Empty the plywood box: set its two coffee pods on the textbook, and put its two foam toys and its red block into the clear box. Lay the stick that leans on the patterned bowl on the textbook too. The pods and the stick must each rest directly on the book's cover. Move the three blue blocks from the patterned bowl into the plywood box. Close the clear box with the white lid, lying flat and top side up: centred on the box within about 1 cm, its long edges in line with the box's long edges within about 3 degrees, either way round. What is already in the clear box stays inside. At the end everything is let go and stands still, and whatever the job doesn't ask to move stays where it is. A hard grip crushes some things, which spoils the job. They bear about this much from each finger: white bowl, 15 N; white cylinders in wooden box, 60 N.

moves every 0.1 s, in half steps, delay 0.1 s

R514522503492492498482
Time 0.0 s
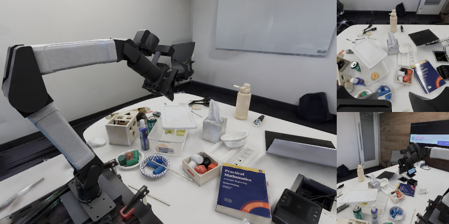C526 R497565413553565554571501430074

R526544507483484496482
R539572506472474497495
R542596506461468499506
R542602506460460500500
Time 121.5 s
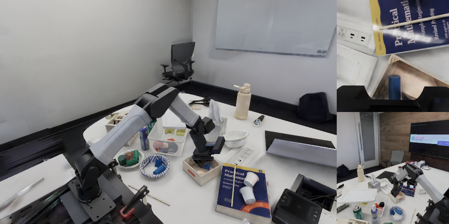C526 R539661424539592491451512414040

R496502493
R494502494
R504462502501500497500
R514422510505500492500
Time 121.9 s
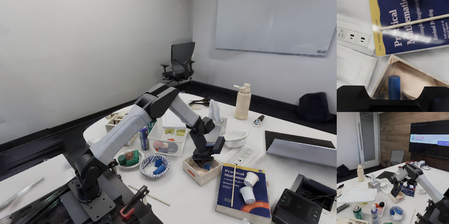C526 R539661423539592490450512414040

R512396511506496494500
R516372514506492491500
R505370516506476494500
R490382514502462499500
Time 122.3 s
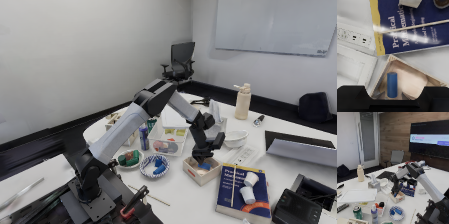C526 R538653422537592489451510413040

R465406508498452504500
R446424504495446508500
R431440504495442510500
R426446507496440509500
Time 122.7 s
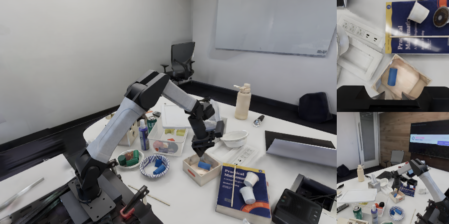C526 R535641421537593493467506406040

R420448513498438508500
R419450514500438507500
R424454515500438504500
R426458514502438503500
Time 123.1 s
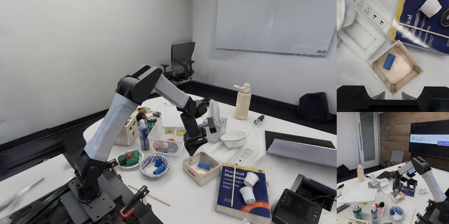C526 R524638419532595497490500400040

R426462514502438503500
R422466512502438503500
R423470514504438502500
R422474512506436501500
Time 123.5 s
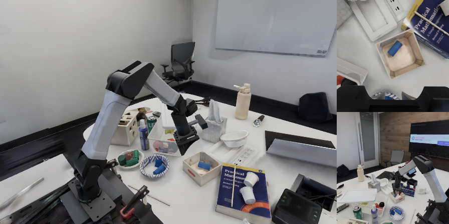C526 R511636418528596503521497402040

R424480511506438501500
R423484509506438501500
R423496506504438502500
R422506505502438503500
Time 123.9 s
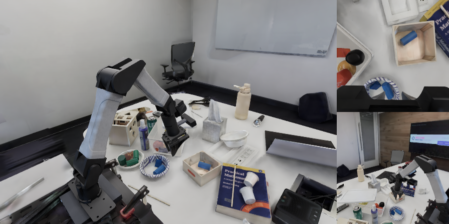C526 R499637418524597510547497412040

R445500507504454502500
R457506506504462502500
R468510509507470500500
R467514507506472501500
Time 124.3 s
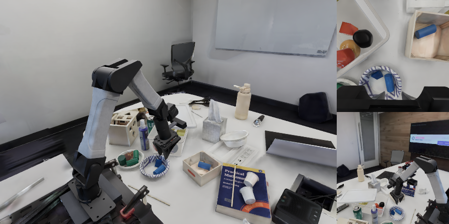C526 R490641417519597513564497424040

R462518503502474503500
R472510504504480502500
R479514504502484503500
R482516502500488504500
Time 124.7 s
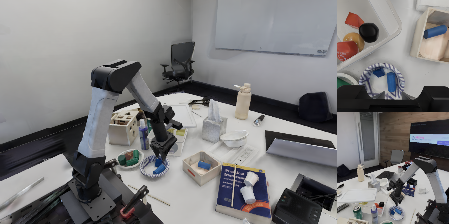C526 R487644417518597515571498429040

R485520502500490504500
R482524502500492504500
R482524502500492504500
R481522500499492506500
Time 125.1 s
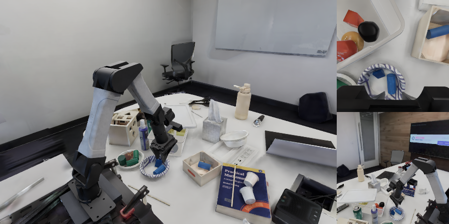C526 R488646417518597515571498430040

R480522499499492506500
R482516502500492504500
R485510502500492504500
R485506502500492504500
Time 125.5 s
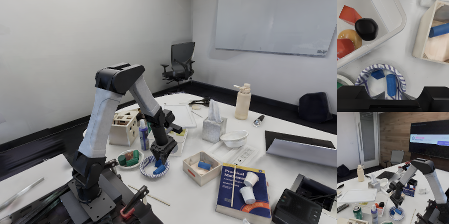C526 R487649417517597514571498430040

R485506502500492504500
R483504504500492504500
R483504504502492503500
R487504501502494503500
R490504499
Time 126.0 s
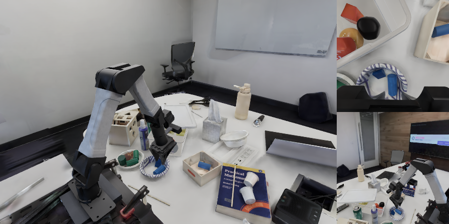C526 R486649417516598515573498432040

R496502500
hold
hold
hold
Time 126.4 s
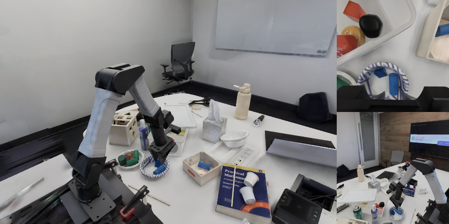C526 R485650417515598516574499433040

hold
R497518495497498502500
R494536490493496504500
R492534488493496504500
R496532493
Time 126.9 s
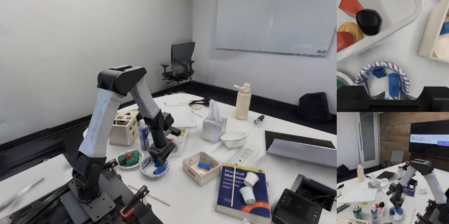C526 R484653416513598514575499433040

R502526503
R501528502
R498524497
R500520500
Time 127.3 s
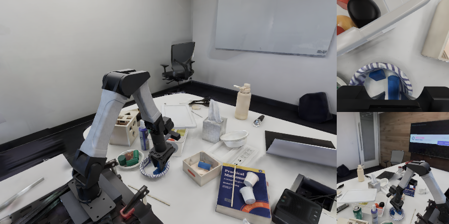C526 R484658416513598513575499434040

R502516503
R503516505
R505512508503500498500
R509510513
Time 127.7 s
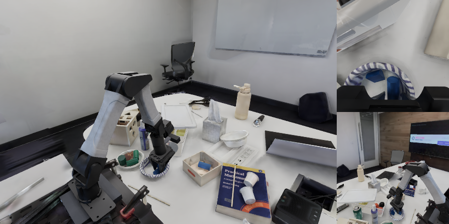C526 R484661415513598513575499434040

R509510513505500497500
R505508508
R504502507
R503498505
